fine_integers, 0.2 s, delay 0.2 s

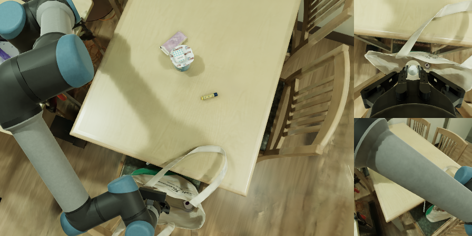R 619 -409 51, -3 28 -96, 100 10 0, 29. Camera 681 -322 1119, -7 21 -97, 95 31 0
61887,-40864,5080,-19589,-21622,-2820,2856

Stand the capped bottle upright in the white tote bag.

61535,-39881,1469,-19522,-21614,-2837,5
